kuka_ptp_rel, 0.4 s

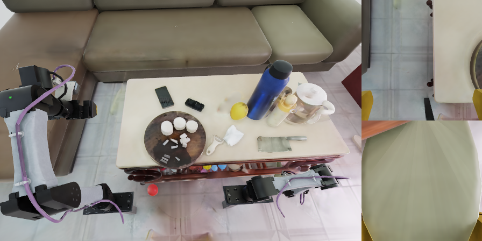R joints -84 179 73 40 -14 -58, 78 -670 107, 28 -36 -89, -43 -88 22, 78. L joints 14 78 99 -83 7 12, 280 357 763, 48 -1 -88, 0 -100 1, 93. Camera -107 -3 1290, 53 -3 -85, -6 -100 0

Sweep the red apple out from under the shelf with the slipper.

R: PTP_REL {A1 -0.85, A2 -0.49, A3 1.30, A4 -3.30, A5 -1.00, A6 -3.47}
R: GRIP(39.1)
